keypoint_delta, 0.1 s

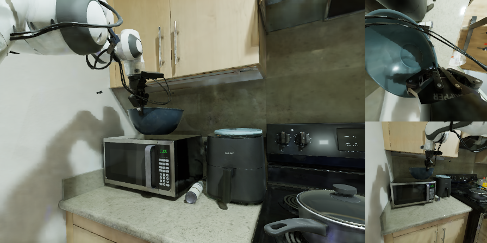R -186 -44 841, 8 98 19, -38 21 -90, 6. Camera 366, 0 0 100, 100 3 0

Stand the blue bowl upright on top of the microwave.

R504516523504499498507497509
